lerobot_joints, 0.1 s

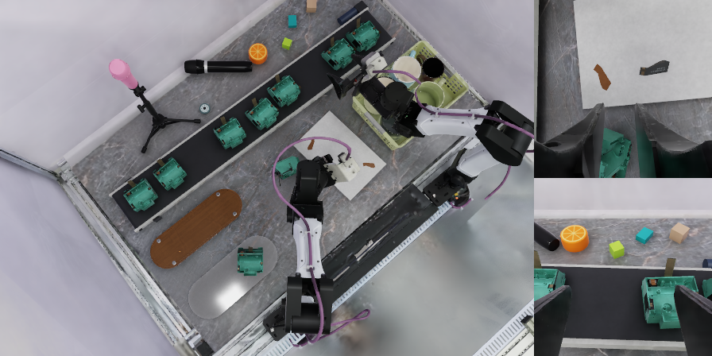R joints 21 89 38 50 20 -1, 439 -202 196, 100 1 -4, 1 -100 1, 82. L joints -41 89 47 3 25 48, 277 -2 112, 25 -79 -56, -92 -1 -40, 22. Camera 138 300 1402, 15 -12 -98, -62 -78 0
{"right_j1.pos": 20.6, "right_j2.pos": 89.3, "right_j3.pos": 37.6, "right_j4.pos": 49.8, "right_j5.pos": 20.2, "right_j6.pos": -1.0, "right_grip.pos": 98, "left_j1.pos": -40.9, "left_j2.pos": 88.8, "left_j3.pos": 47.2, "left_j4.pos": 3.1, "left_j5.pos": 25.3, "left_j6.pos": 47.8, "left_grip.pos": 26}

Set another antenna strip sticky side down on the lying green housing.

{"right_j1.pos": 20.6, "right_j2.pos": 89.3, "right_j3.pos": 37.6, "right_j4.pos": 49.8, "right_j5.pos": 20.2, "right_j6.pos": -1.0, "right_grip.pos": 98, "left_j1.pos": -40.0, "left_j2.pos": 96.0, "left_j3.pos": 59.8, "left_j4.pos": -18.3, "left_j5.pos": 33.2, "left_j6.pos": 63.2, "left_grip.pos": 26}
